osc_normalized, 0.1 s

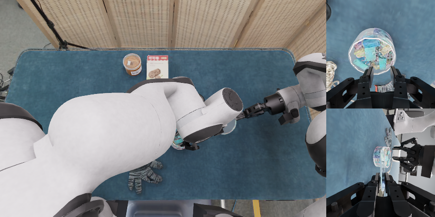R 434 -269 114, -35 86 -36, -14 34 93, 10. L 322 -49 92, -15 31 -94, -91 -42 1, 33. Camera 154 1 858, 35 4 -94, 12 -99 0

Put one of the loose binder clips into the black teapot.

[0.000, 0.000, 0.000, 0.000, 0.000, 0.000, 1.00, -0.002, 0.006, -0.017, 0.000, 0.000, 0.000, 0.49]
